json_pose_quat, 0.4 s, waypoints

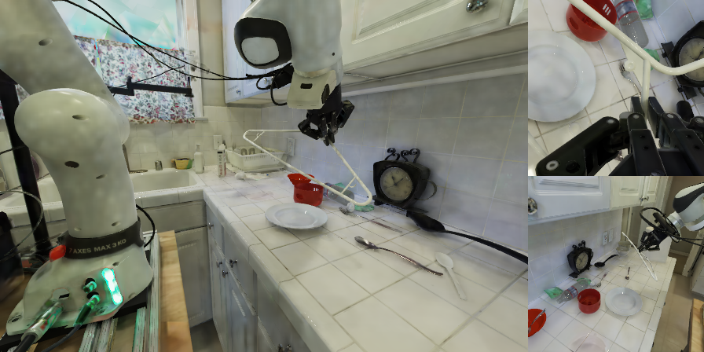R 503 -62 284, 56 42 -71, 82 -37 43, 7. Camera 114 -493 319, 42 88 -23, 90 -43 1
{"arm": {"position": [0.503, -0.062, 0.284], "rotation": [0.005, 0.735, 0.563, 0.379], "gripper": 0.007}}

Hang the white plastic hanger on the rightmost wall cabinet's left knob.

{"arm": {"position": [0.520, -0.169, 0.363], "rotation": [0.153, 0.670, 0.483, 0.543], "gripper": 0.000}}
